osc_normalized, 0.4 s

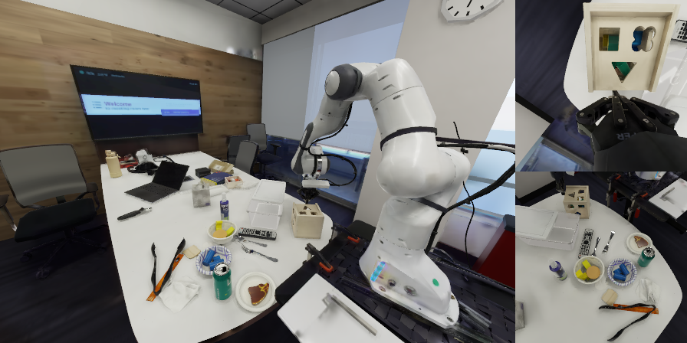R 454 -258 132, 0 -1 -100, 69 72 0, 0. Camera -32 574 650, 70 -63 -34, -66 -75 2

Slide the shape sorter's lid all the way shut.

[0.005, -0.016, 0.280, 0.010, 0.011, 0.003, 0.09]
